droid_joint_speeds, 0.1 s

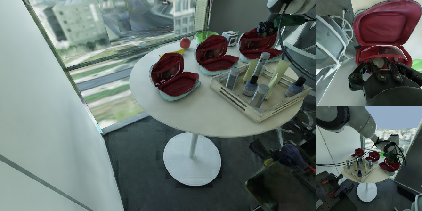R joints -25 54 -5 -72 10 148 -8, 747 -405 105, 35 -16 -92, 42 91 0, 45. Camera 146 562 500, 67 -26 -70, -43 -90 -8

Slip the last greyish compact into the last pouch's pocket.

[-0.01, 0.07, -0.02, 0.19, -0.03, -0.29, 0.04, 0.95]
